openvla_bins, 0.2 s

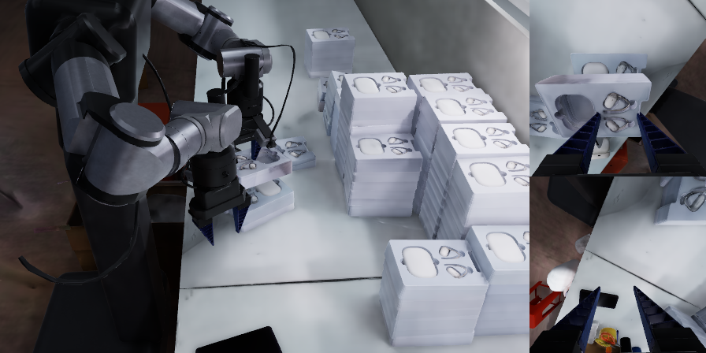R -87 126 1100, 1 78 63, 82 -36 44, 63. L -57 -35 1339, -2 86 51, -82 28 -51, 64. Camera 935, 0 -78 -62

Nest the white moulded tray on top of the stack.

128 128 128 128 128 128 156 123 136 115 129 129 126 135
